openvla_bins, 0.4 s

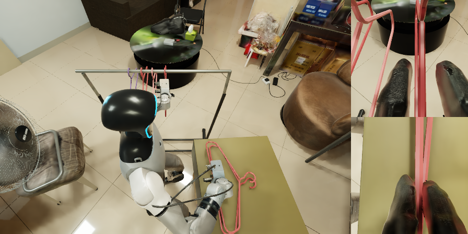R 176 279 779, -1 12 99, 99 -11 2, 6. L -60 -168 960, -3 -58 81, 100 -3 2, 21. Camera 1584, 0 -58 -81

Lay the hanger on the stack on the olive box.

128 128 128 128 128 128 0 128 128 128 128 128 128 71
